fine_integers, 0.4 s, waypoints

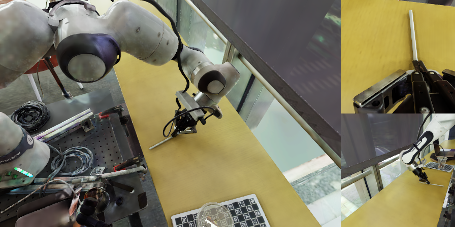R 529 -48 15, -69 -13 -72, -19 98 0, 4. Camera 356 -457 756, 21 56 -80, 94 -35 0
52876,-4782,1473,2240,-23595,860,436

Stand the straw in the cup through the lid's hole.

52736,-5231,4693,949,-24237,1384,8
